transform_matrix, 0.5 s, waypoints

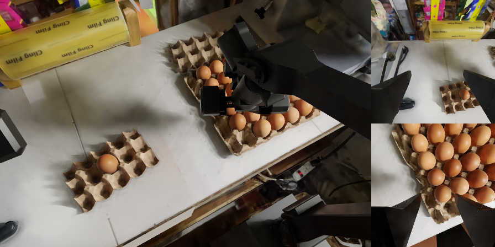R 293 -257 112, 27 -14 -95, -44 -90 0, 57. L 351 219 290, 76 -3 -65, -3 -100 1, 86. Camera 70 5 611, 43 -23 -87, -47 -88 1
right matrix: 0.857 -0.436 0.275 0.293 -0.413 -0.900 -0.138 -0.257 0.308 0.004 -0.952 0.112; gripper: 0.057
left matrix: 0.647 -0.027 0.762 0.351 -0.008 -1.000 -0.029 0.219 0.762 0.013 -0.647 0.290; gripper: 0.086

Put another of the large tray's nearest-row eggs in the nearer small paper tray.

right matrix: 0.669 -0.710 0.221 0.238 -0.672 -0.704 -0.230 -0.315 0.319 0.005 -0.948 0.101
